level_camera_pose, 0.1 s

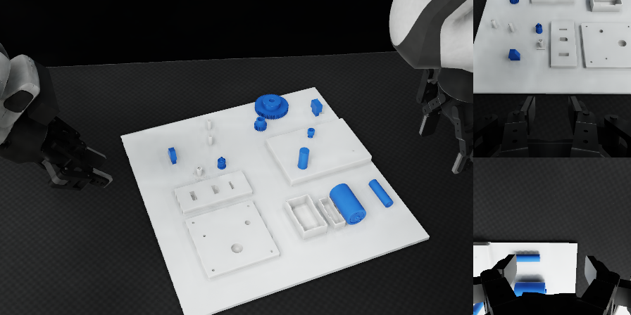R 290 551 558, 0 100 0, 35 0 -94, 68. L -199 591 553, 60 76 23, 36 -1 -93, 34. Camera 700, 0 72 70, 100 0 0
R572638390500600500535500406068 L450648388560576523536499407034

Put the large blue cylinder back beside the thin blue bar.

R574636388500600500536500407068
